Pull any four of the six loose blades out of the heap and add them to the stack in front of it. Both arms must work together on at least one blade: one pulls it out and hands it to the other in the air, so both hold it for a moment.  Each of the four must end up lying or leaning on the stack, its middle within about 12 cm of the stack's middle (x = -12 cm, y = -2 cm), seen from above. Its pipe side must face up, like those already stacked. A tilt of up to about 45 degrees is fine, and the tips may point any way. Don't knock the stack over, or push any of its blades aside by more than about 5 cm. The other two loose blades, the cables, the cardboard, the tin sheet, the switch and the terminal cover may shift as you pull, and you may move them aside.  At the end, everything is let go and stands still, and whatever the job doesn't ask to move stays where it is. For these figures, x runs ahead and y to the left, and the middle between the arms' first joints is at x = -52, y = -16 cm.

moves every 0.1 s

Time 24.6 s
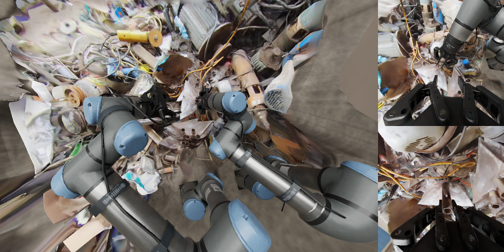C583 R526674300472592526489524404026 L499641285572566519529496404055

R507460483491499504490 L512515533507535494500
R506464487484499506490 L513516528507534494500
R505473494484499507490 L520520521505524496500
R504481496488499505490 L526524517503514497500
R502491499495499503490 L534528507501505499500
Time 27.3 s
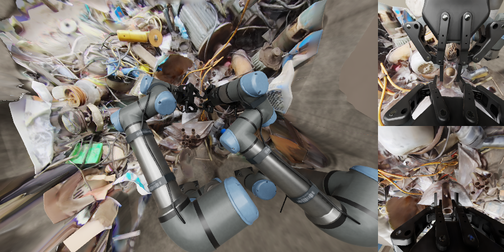C583 R529661295464593507490504401026 L532668295583555494490504401047

L501501500500500500460
L501501500500500500460
L500500500500500500472
L500500500500500500472
L500500500500500500471
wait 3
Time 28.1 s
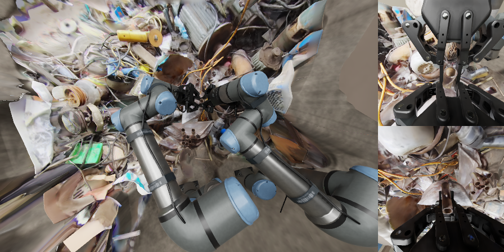C583 R529661295464593507490504401026 L533668295583555494490504401028

R500499500500500500524
R500498500500500500524
R500498500500500500524
R500499500500500499515
hold
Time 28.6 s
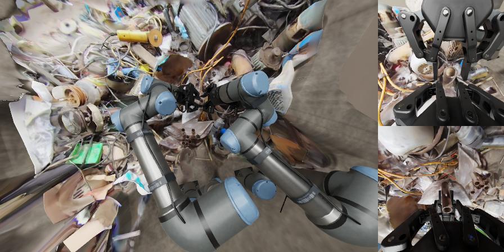C583 R529660295464593507490504401050 L533668295583555494490504401028

hold
R504493500
R507484499
R515467496
R519456494
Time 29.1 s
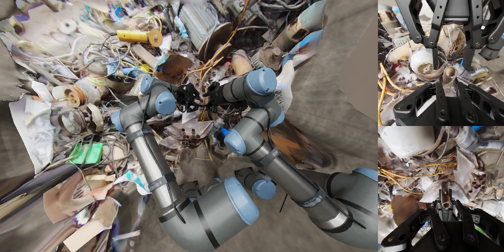C583 R532653294465593507490504401050 L533668295583555494490504401028

R523458488505490498500
R524468484509480495500
R525479479513470493500 L499500498500504500490
R525483477514468492500 L498500496500508500490
R525485476515467492500 L495501493501517501490
